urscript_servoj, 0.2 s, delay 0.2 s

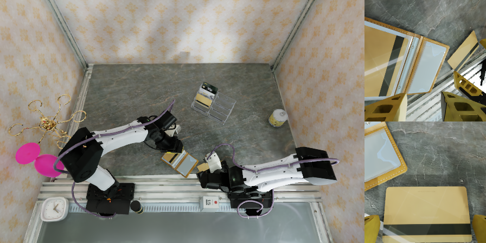R joints 89 60 16 -27 34 57, 98 -130 16, 56 26 -79, 44 -90 2, 84. L joints -44 87 52 -36 27 -37, 155 16 78, -13 -52 -85, -20 -82 53, 27. Camera -189 15 960, 49 -2 -87, -1 -100 2
servoj([1.5509, 1.0534, 0.2804, -0.4735, 0.5873, 1.0019]) # right
rq_move(23) # right
servoj([-0.7636, 1.5228, 0.9161, -0.6240, 0.4660, -0.6515]) # left
rq_move(181) # left

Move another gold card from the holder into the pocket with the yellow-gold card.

servoj([1.5589, 1.0468, 0.3087, -0.4684, 0.6301, 1.0077]) # right
rq_move(34) # right
rq_move(178) # left
